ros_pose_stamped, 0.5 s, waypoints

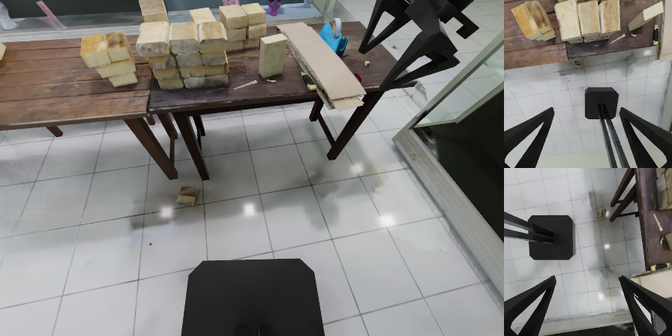R 511 -188 369, 0 37 -93, 100 0 0, 99. L 721 256 543, 13 0 -99, 0 -100 0, 99. Base. Camera 215 25 544, 51 -3 -86, -2 -100 2
right_pose: {position: {x: 0.5115, y: -0.1877, z: 0.3690}, orientation: {x: -0.696, y: -0.693, z: -0.132, w: 0.134}}
right_gripper: {position: 0.0994}
left_pose: {position: {x: 0.7213, y: 0.2562, z: 0.5430}, orientation: {x: 0.998, y: 0.000, z: 0.065, w: 0.001}}
left_gripper: {position: 0.0989}
base: {forward: 0.0000, left: 0.0000, turn_left: 0.000}

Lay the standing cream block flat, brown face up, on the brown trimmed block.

right_pose: {position: {x: 0.5114, y: -0.1877, z: 0.3692}, orientation: {x: -0.695, y: -0.694, z: -0.133, w: 0.134}}
right_gripper: {position: 0.0991}
left_pose: {position: {x: 0.7213, y: 0.2562, z: 0.5432}, orientation: {x: 0.998, y: 0.000, z: 0.065, w: 0.001}}
base: {forward: 0.0255, left: 0.0029, turn_left: 0.000}
